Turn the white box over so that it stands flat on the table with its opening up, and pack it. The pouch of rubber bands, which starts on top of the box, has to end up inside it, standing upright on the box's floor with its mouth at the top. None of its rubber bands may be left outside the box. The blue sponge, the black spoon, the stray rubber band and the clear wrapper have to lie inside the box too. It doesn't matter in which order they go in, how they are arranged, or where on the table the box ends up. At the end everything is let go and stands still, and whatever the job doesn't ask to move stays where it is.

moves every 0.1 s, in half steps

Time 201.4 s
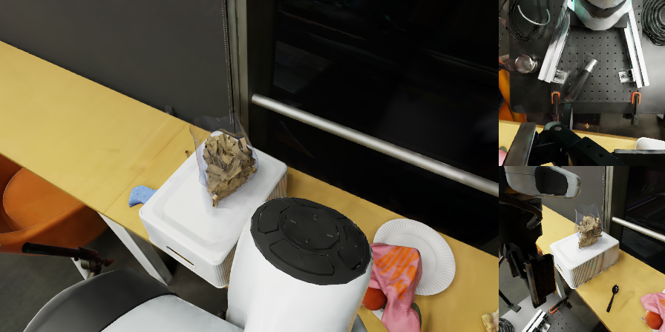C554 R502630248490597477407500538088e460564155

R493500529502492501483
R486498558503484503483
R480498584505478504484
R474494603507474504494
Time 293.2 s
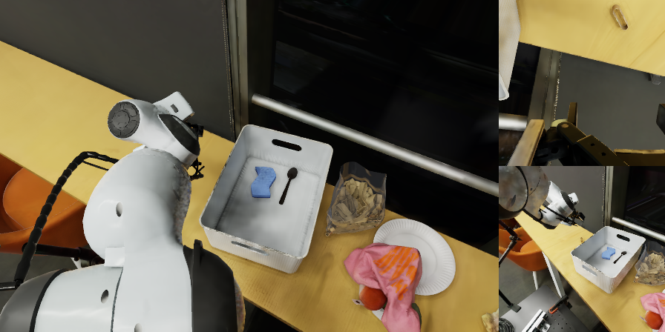C554 R453678407511577562402500518079e472587264

R483562553509500499500
R481568555509500499500
R481574555509500499500
R480582557509500499500
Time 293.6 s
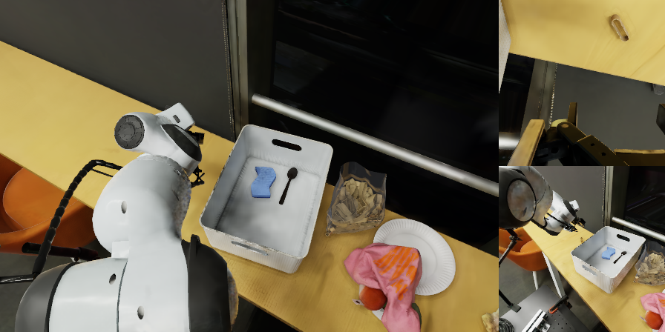C554 R452689410511577563402500518079e470595268

R481564553509500499500
R480570552509498497500
R479572554509498497500
R478582556509500497500
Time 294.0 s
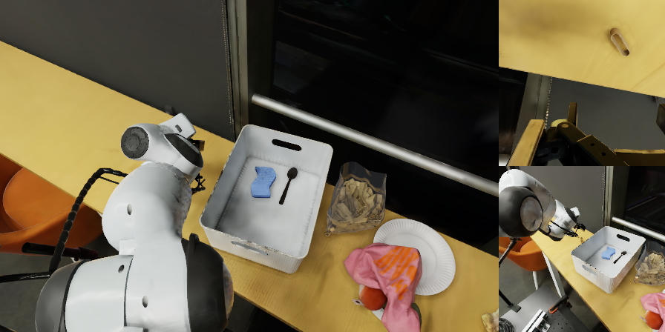C554 R451700413512577563402500518079e468604272

R480566550509500499500
R478570552509498499500
R477574554509498499500
R477578554509498499500
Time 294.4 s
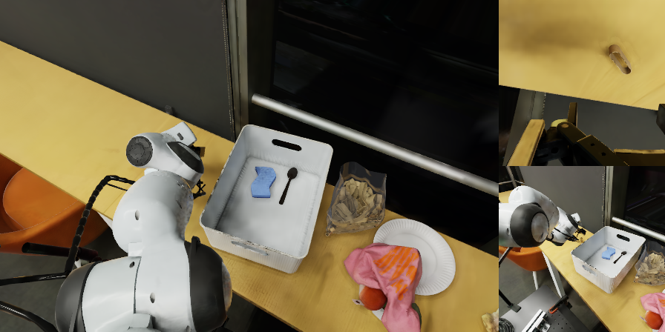C554 R449711415512577563402500518079e467614275

R476568549509498499500
R478564543507500498500
R479556540507500498500
R480548538507500498500
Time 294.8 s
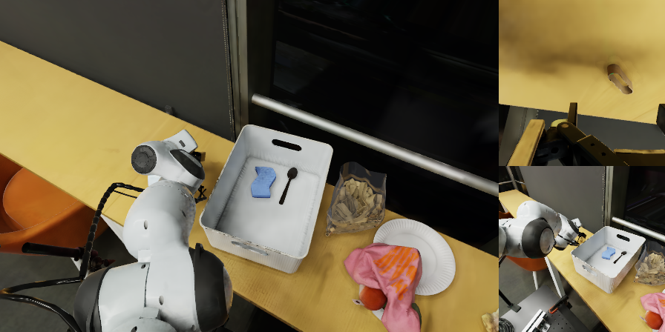C554 R448720418511576564402499518079e467625277

R481542534505500497500
R482536530
R483530526
R485526522
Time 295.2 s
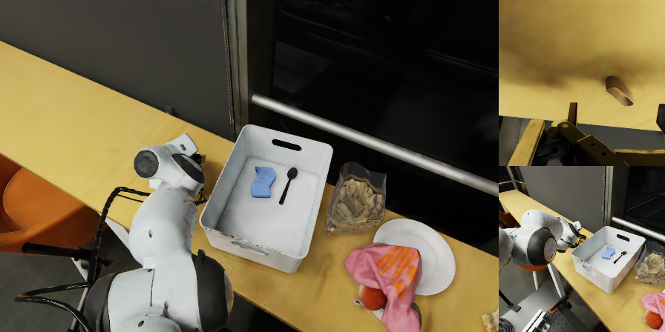C554 R448725420511575565402499518079e467633278

R485524521
R486524519
R484526518
R485522514
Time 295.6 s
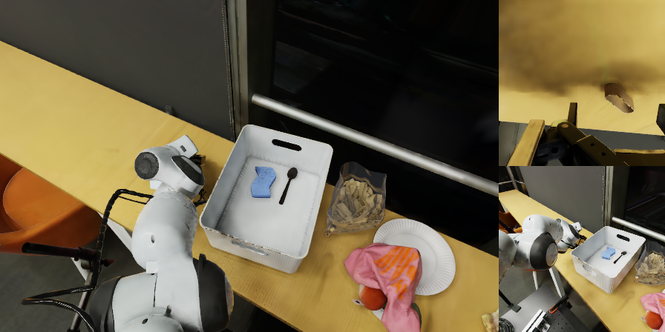C554 R447727421511575565402499519079e467637277

R488516513
R488510511
R490506512
R491506510
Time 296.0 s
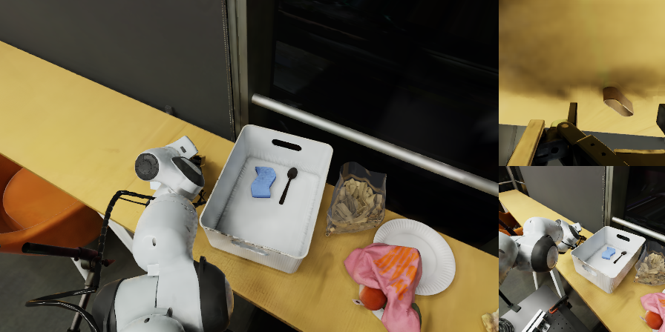C554 R447729422511575565402499519079e467640277

R489506509
R486502510
R488492513
R491482516
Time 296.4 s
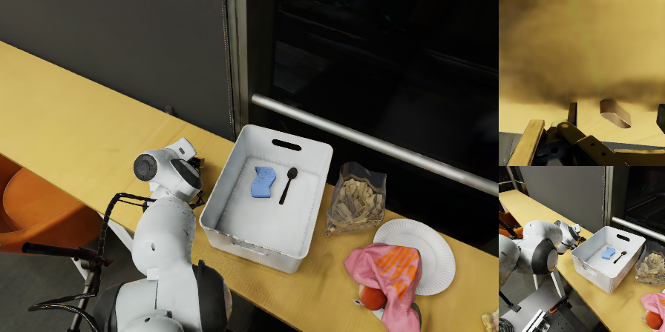C554 R446731421512576564402500518079e466643277

R496482511
R501484509
R505488506
R504494501
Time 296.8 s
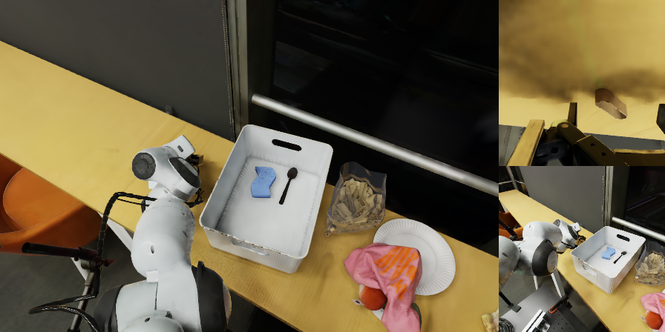C554 R445729423512575565402500518079e466644277

R504498499
R505500497
R505500497
R505500497
R503500497
R503500499
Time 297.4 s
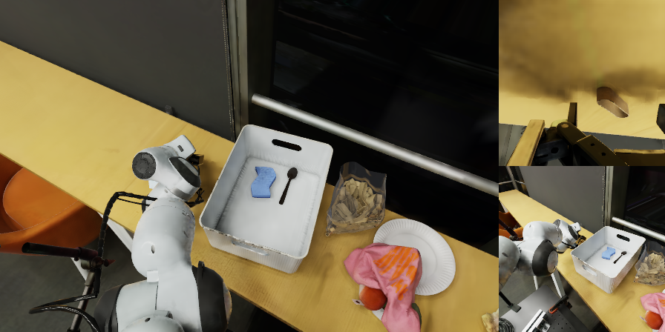C554 R446729423512575565402500518079e466644277

hold
hold
R499500497500500500460
R499502497500500500460
R499500497500500500460
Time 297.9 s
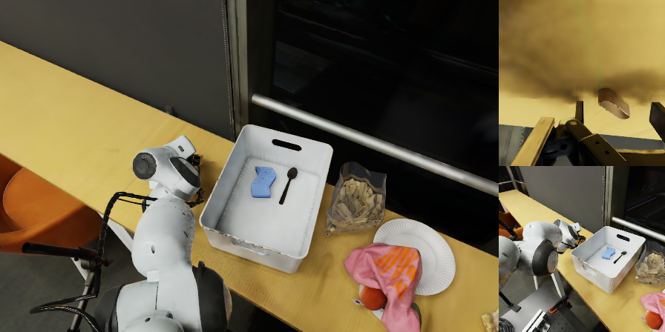C554 R446729423512575565402500518063e466644277

R498498499502500501460
R498498499502500501460
R498496499502500501460
R496496501501500503460
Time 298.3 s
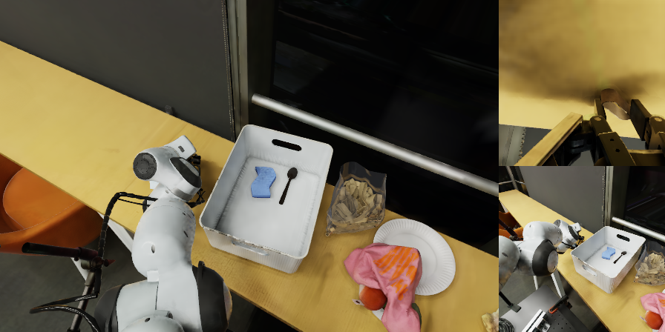C554 R446730423513575565402501518028e466644277

R496498499501500503469
R496498499501500503478
R496500499499500502486
R498500499500500500488
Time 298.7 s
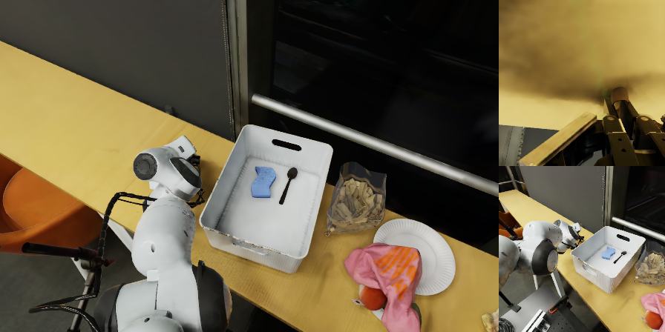C554 R446729423512575565402500518013e466643277

R498500499500500500488
R498500499500500500488
R507454490
R515408479
R526368470
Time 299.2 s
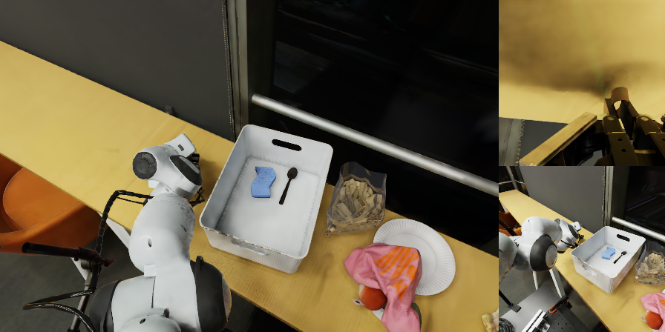C554 R446724423511574567402499517013e466636277

R533342460
R533338447
R530342438494500498490
R538356430492500500490
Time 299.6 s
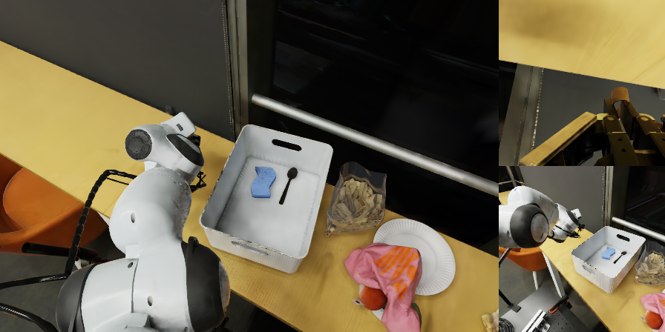C554 R450699420512573567402499519013e467612274

R550366427490500499490
R568402431485498500490
R576432436481496500490
R582456439479496500490
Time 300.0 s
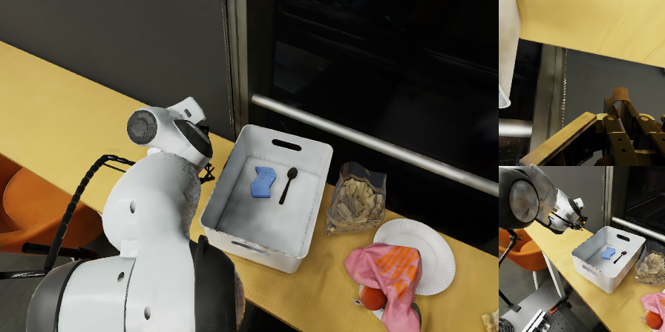C554 R461682413512575565402498521013e473593268

R557478457484496499490
R557492463484496499490
R561500466481496500490
R573504468479496502490
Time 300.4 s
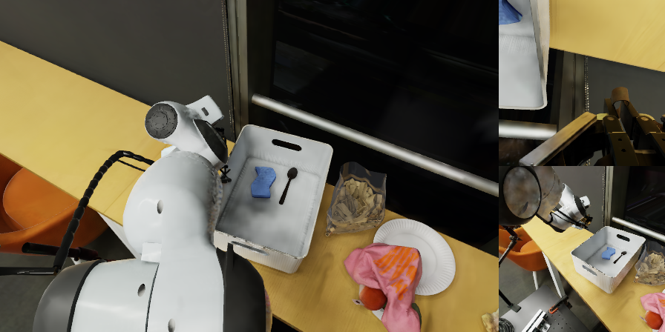C554 R471681407512579560402498521013e480587264

R562500477483496501490
R569496480483496501490
R572496478483498501490
R579498476480498502490
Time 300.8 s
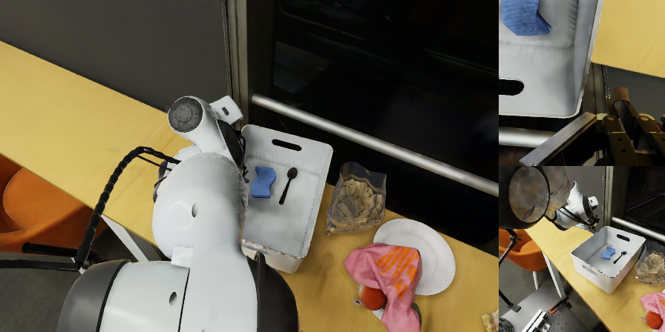C554 R483682403511583554402499522013e486585263

R562496484485496502490
R566496483485496502490
R570496482482496503490
R580496479480496502490
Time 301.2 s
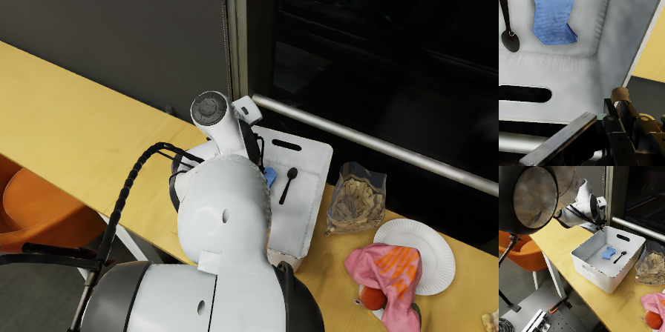C554 R494682400511587548403500523013e492584261

R565494487484496503490
R569492488484496503490
R571494486484496503490
R582494486484496505490
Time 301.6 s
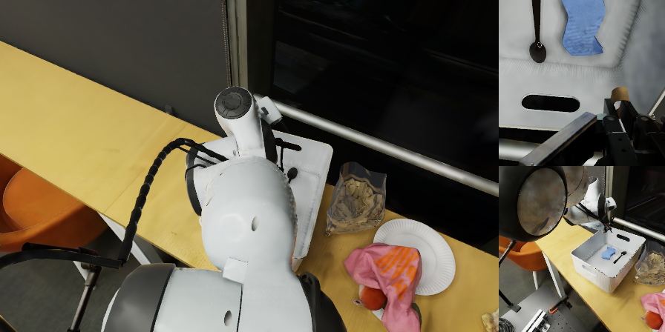C554 R505683395511590541403501524013e497584259

R566492495488496505490
R569502500488496505490
R568516502486496506490
R574528504485496508490
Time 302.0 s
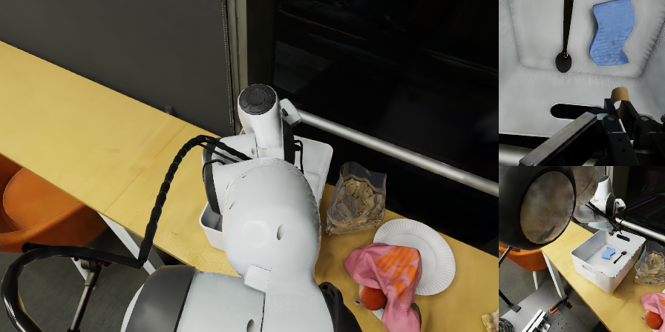C554 R516685391511593535403502524013e501584258

R558524514489496507490
R549546526491496508490
R538566533494496506490
R535582536493494508490
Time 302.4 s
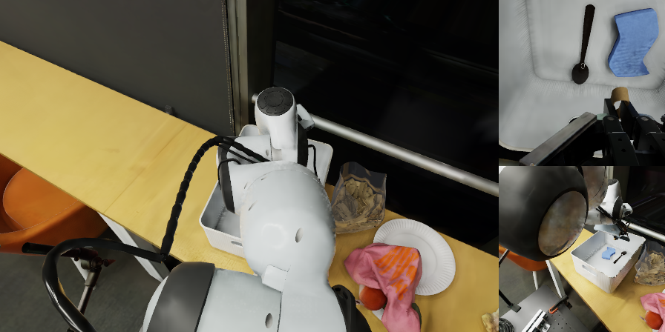C554 R523691389510595531403502525013e504588260

R530568537496494507490
R527574540498496506490
R524578545
R519582548
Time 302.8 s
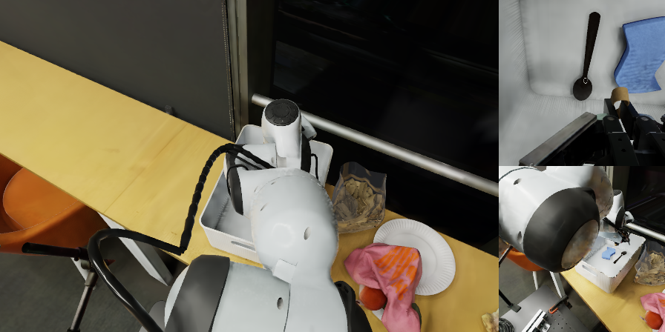C554 R525702390508596528403501525013e506595263

R519570548
R516566551504494501490
R518556552506494500490
R518550550507494498490
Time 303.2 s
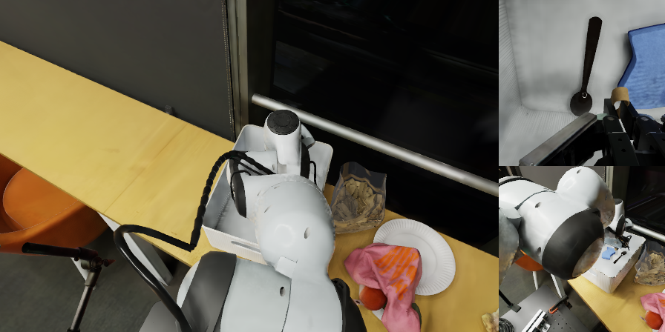C554 R525712391507596527403500525013e507602266

R519544548507496498490
R518538543505496497490
R516532543505496497490
R517526541505496497490
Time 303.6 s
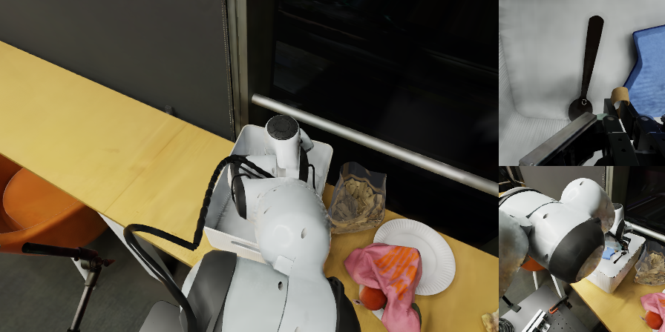C554 R525717393507596527403500525013e507607268

R517524539505496497490
R518524537505496497490
R518526535505496497490
R518522535505494497490
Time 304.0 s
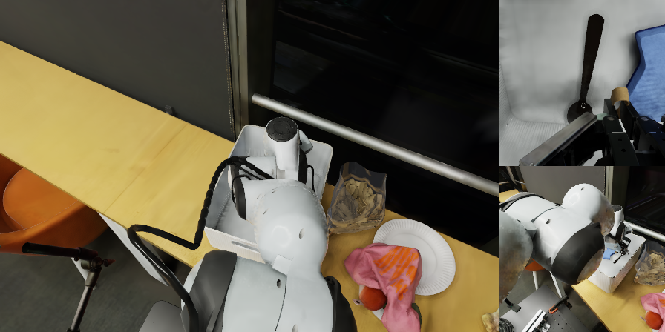C554 R525720394507596527403500525013e507609269

R517516533505494497490
R517510533507494498490
R517506533507496498490
R518506531505496497490
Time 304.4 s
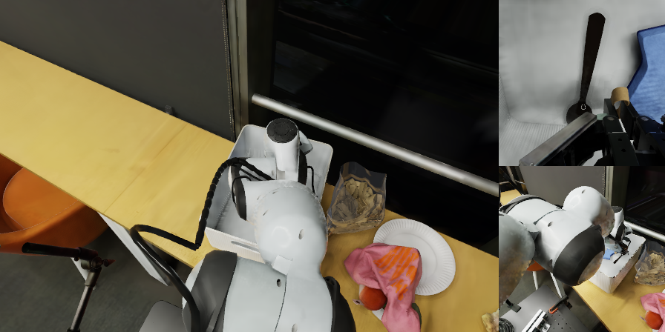C554 R525721394507596527403500524013e507611270

R518506529505496497490
R516504528505496497490
R516496528
R515486526
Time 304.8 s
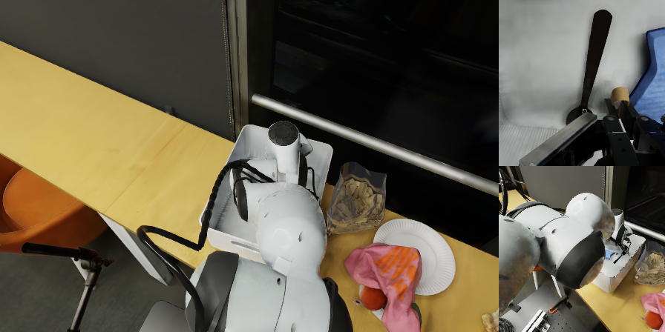C554 R526724396506596528402500522013e507614271

R512480521
R507480513
R501488503
R499496497
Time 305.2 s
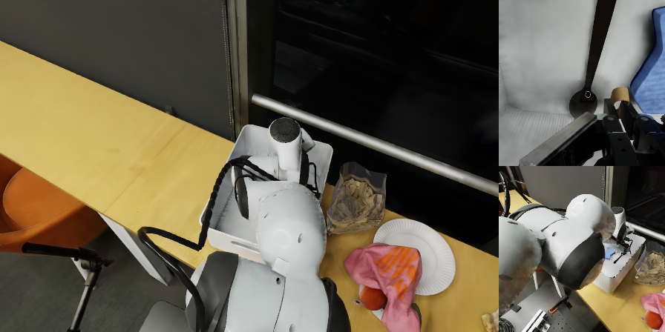C554 R527721399507595531403500522013e507615271

R498500493
R499500491
R499500491
R499500491
R499502491
R499500491
R498500493
R500498494
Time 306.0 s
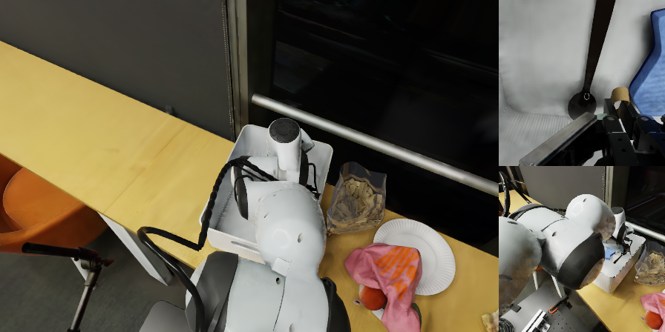C554 R527722398507595530402500522013e507615271

R501496496
R501496496
R501496496
R501496496
R501496496
R501496496499502502540
R501496496499502502540
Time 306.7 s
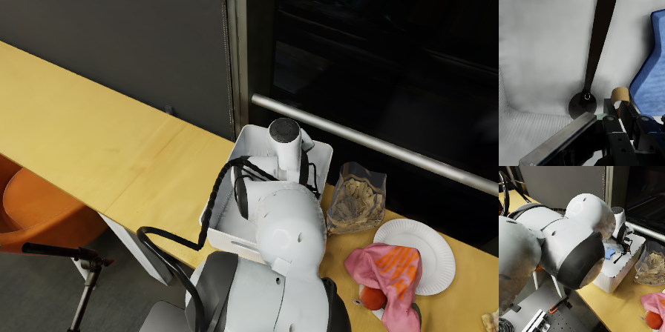C554 R527721398507595530402500522018e507615271

R491456501499502502540
R481416507499502502540
R470380509499502502536
R461360511499502502528
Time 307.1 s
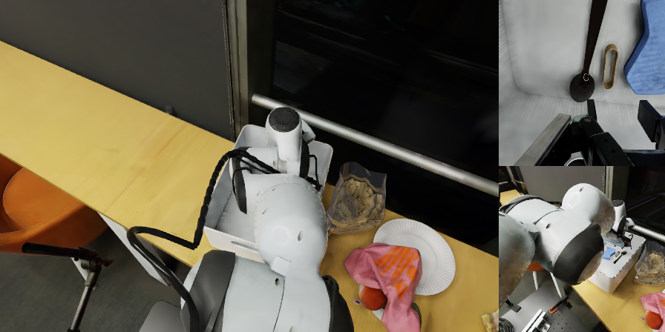C554 R527710400508595530403501522052e506609269

R457354510499502504519
R456358507499502504511
R458364508
R457370510
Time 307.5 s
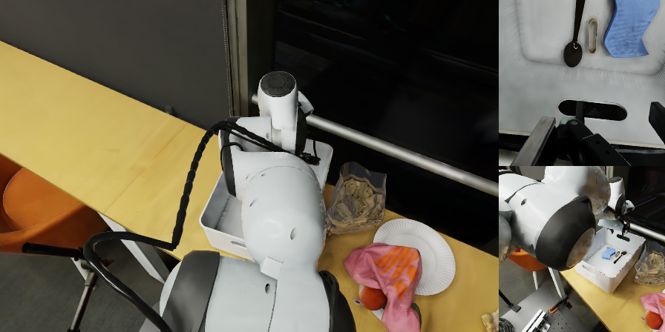C554 R522688401509595530403502522067e503599266

R468414509
R477454507
R484490510
R488510511
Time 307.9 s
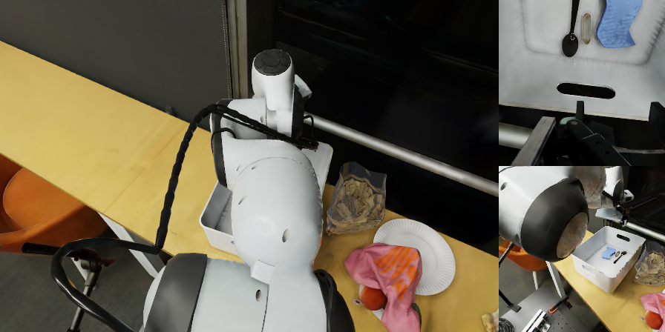C554 R520678401509595529403502522067e501594264

R490514512
R490510514
R491508514
R493506515
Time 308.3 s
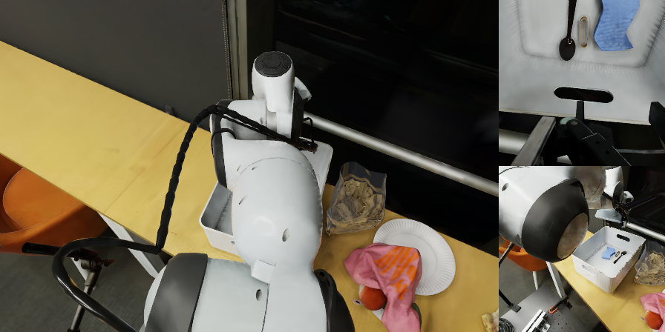C554 R519679400508596529403501523067e501594265

R497502516
R500498515
R500498513
R501498509
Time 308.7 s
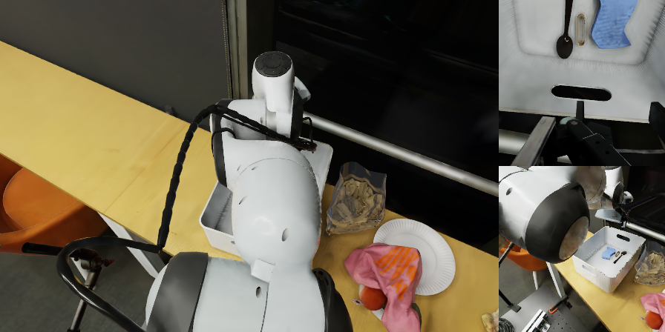C554 R518680402507595529403500523067e501595265

R501498504
hold
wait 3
R506502495e498498499
R521504488496502499500e496496499
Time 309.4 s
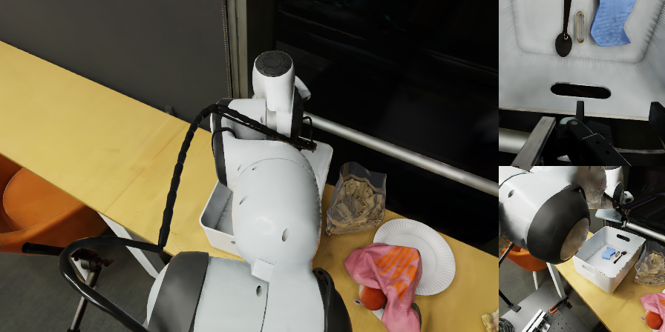C554 R518679402507595530403499524067e501596266

R546504474493506496500e492492498
R576502459487512494500e487486496
R599490445486516491500e481478494
R618468432484520491500e476468490
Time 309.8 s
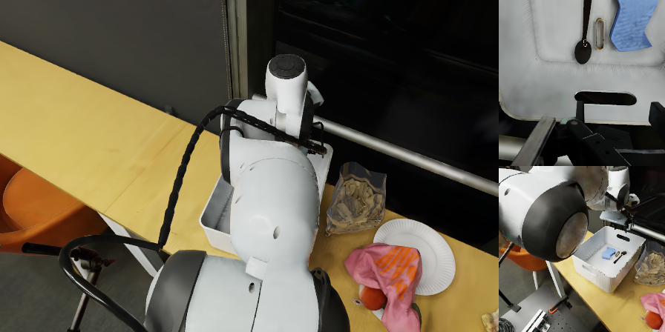C554 R529682399510596526405501531067e500596266

R629442423486522491500e473458485
R633416416487526494500e471450478
R632394413491526495500e472444475
R625376413497528497500e471442472
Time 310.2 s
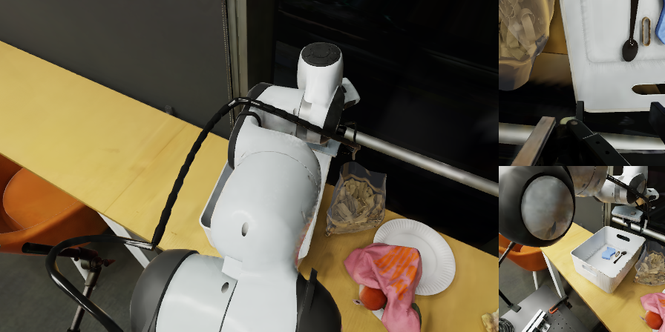C554 R549671390516597520411505545067e497592264

R614366416502526501500e472442468
R600364420506524502500e475444467
R584370426507522504500e477448468
R568384431507518504500e480452469
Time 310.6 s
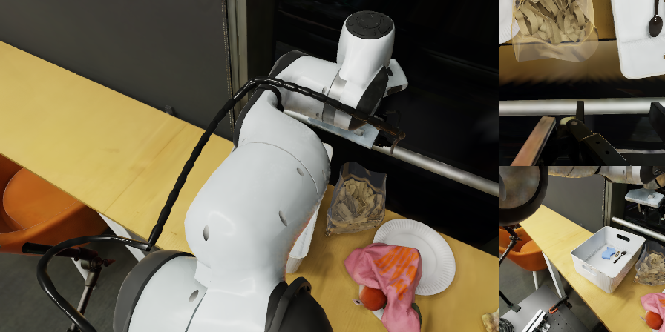C554 R565650382519595523417503556067e493586261

R550408440507514504500e484460472
R534438452503508503500e488468477
R518470462e493476483
R508494467
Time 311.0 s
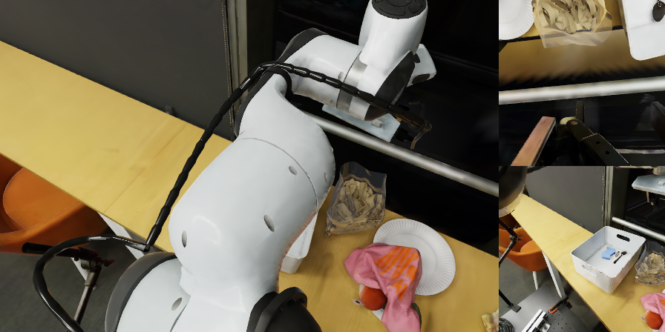C554 R569640378521594526420501560067e492582259

R505504470
R505504470
R507504471
R507502471
